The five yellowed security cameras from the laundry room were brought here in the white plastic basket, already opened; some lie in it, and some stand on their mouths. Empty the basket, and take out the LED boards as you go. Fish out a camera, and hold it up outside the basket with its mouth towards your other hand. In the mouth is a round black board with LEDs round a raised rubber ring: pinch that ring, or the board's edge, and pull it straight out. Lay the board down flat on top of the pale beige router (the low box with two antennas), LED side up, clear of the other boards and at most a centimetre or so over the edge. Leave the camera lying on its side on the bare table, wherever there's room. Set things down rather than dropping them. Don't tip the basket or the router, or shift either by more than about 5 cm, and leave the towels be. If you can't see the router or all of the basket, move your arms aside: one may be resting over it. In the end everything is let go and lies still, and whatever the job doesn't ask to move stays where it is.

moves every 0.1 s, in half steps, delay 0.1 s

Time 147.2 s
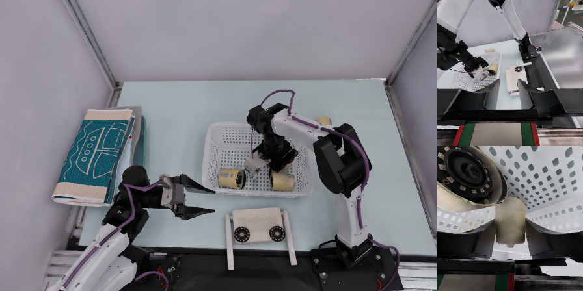C558 R541730381516599498437511576063 L484685324600505497496519402045

R502496501
hold
hold
hold
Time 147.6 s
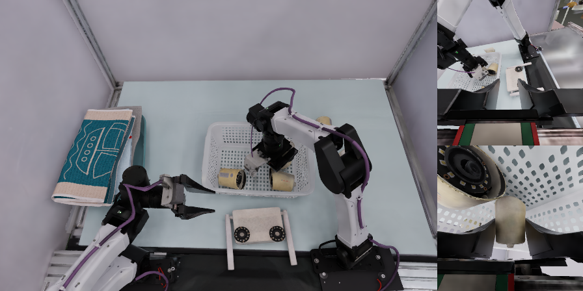C558 R541729382516599499437511577063 L484685324600505497496519402045

hold
R500476500
R502452501
R500422500500502503490
R501406498502502507490
R505402494500502507490
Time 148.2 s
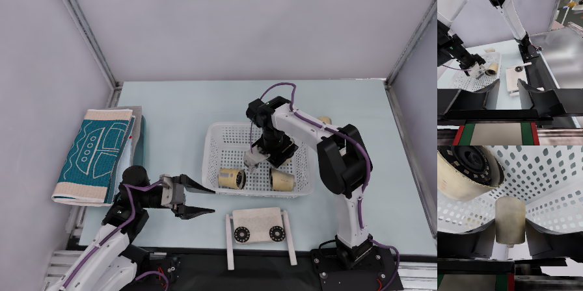C558 R540722383515599500436509577063 L484685324600505497496519402045

R505406486498502519490
R505410486499502527490
R508440486498502526490
R501444486500500533490
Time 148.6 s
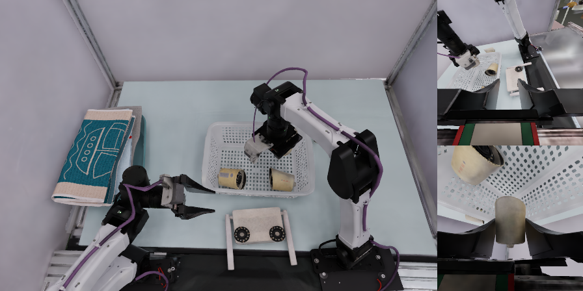C558 R540707382506600503437501577063 L484685324600505497496519402045

R488448483502500540490
R474456472505500546490
R466460462507500553490
R457478447506500555490
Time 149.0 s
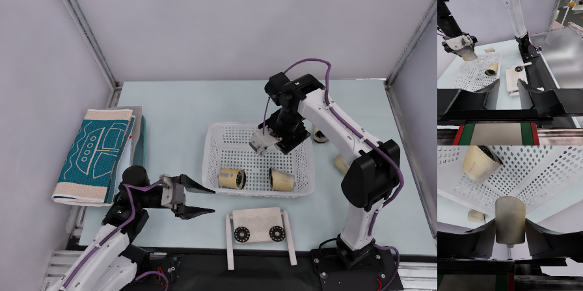C558 R540697379489599507438488578063 L484685324600505497496519402045

R444490445507500556490
R435502447508500559490
R426504448509502560490
R419502448510502563490
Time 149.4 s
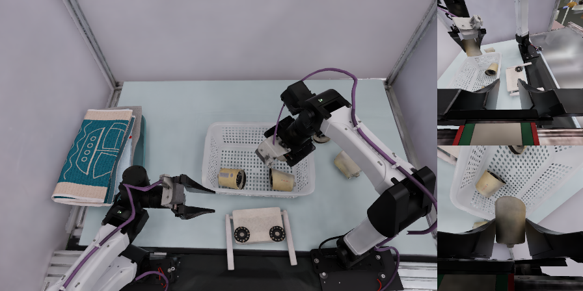C558 R537693367467594511443471577063 L484685324600505497496519402045

R412498447511502564490
R409494448511502564490
R411492449511502564490
R409488451510502566490
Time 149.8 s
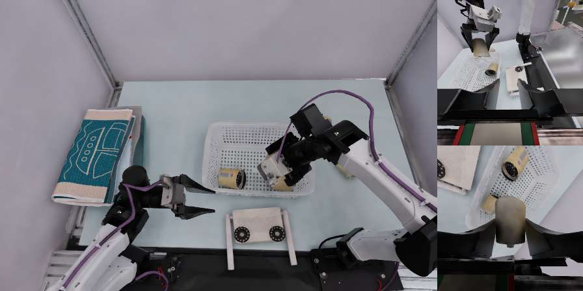C558 R530693355445582516453454575063 L484685324600505497496519402045

R409486451510502566490
R411482449510502566490
R411478449512502567490
R412474450510504569490
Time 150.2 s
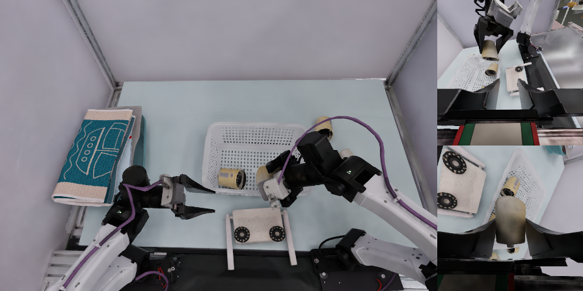C558 R523693345429568520465441573063 L484685324600505497496519402045

R417468454512506567490
R420464459512510567490 L510498500498500499500
R427460467512512563490 L517498498497498498500
R441460482509514555490 L520498497
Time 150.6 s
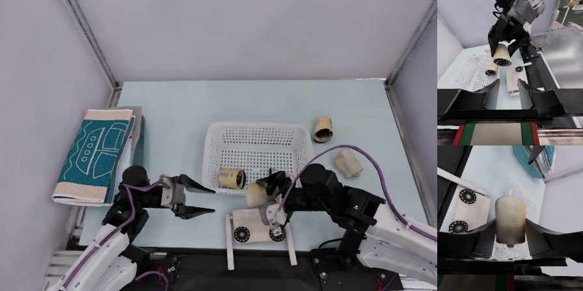C558 R513693330412544520480430569063 L484684324600505497496520402045

R449458494508516549490 L519502495493500500500
R457458500507516546490 L516506499490498500500
R461462495508512542490 L514510498489498501500
R466466494506510538490 L513508500490498500500
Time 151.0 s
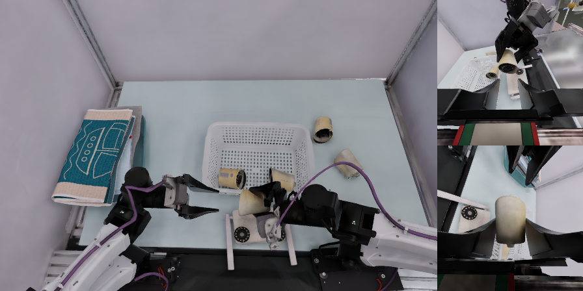C558 R507692325407530522493426567063 L487683324600503497497520402045

R470464497506510535490 L511508499490500500500
R473464499504510534490 L510508497492500501500
R478470503504508528490 L508512496492500501500
R482476507502508524490 L512510494492500501500
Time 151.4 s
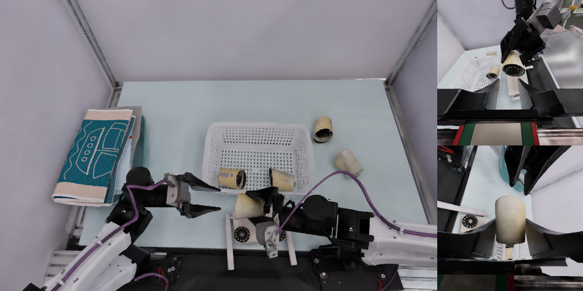C558 R505691323405521524499424565063 L488682324600503498498519402045

R485480509501506518490 L515508494490500500500
R487484507501504516490 L519510495490500500500
R486488505499502514490 L515510497489500501500
R486488505500502513490 L510512497492500501500
